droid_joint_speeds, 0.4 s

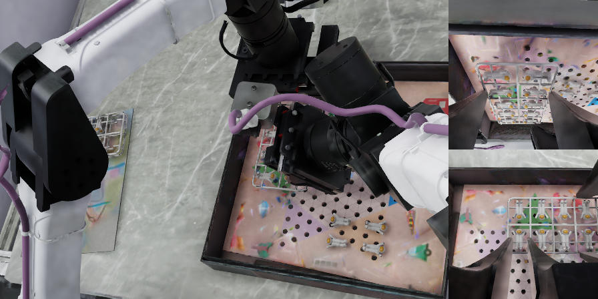R joints 41 104 55 8 -39 -30, 264 48 70, 2 86 -51, 100 -2 2, 19. L joints -31 135 119 -74 0 -29, 358 72 54, -1 1 -100, -3 -100 -1, 76. Camera 2 -200 718, 36 44 -82, 21 -90 -39

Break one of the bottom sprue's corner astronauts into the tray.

[-0.02, 0.06, -0.04, 0.05, -0.02, 0.00, 0.79, 0.00, -0.01, 0.01, -0.01, 0.00, 0.01, 0.59]
